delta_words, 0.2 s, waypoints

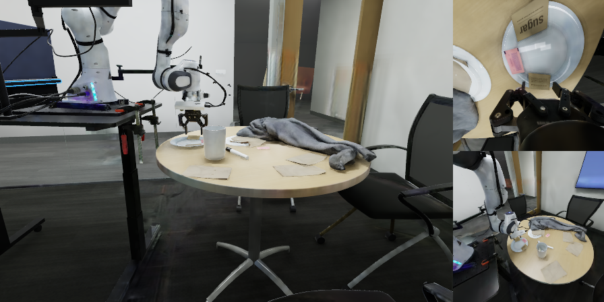R -160 299 1267, 1 99 11, -100 0 10, 74. Camera 332, 0 29 96, 100 0 0

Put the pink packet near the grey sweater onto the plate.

R right 18 up 22 near 13 tipnear 1 cw 7 tipleft 1 open 1
